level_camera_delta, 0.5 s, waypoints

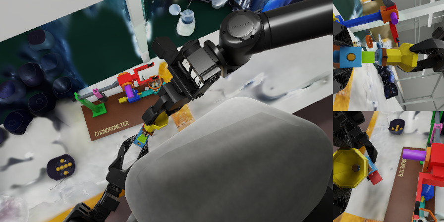R -30 649 105, -41 85 -34, 73 53 43, 68. L -88 753 52, 48 0 88, 86 23 -47, 36. Camera 873, 0 98 20, 100 0 0

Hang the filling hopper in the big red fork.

R501502501482535485459 L501500500500501500464
